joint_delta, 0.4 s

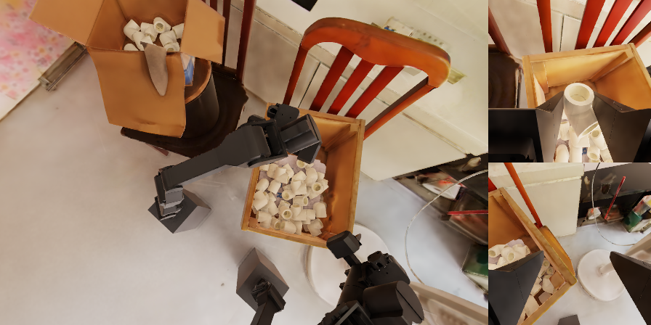R joints -13 63 84 -61 -1 0, 284 -293 339, 75 -15 -65, -21 -98 -1, 85. L joints -33 108 131 -78 -21 -43, 400 44 329, 64 1 -77, 22 -96 17, 30. Camera 150 -7 911, 18 15 -97, 65 -76 0

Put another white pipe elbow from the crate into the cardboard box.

L637406500515526640470
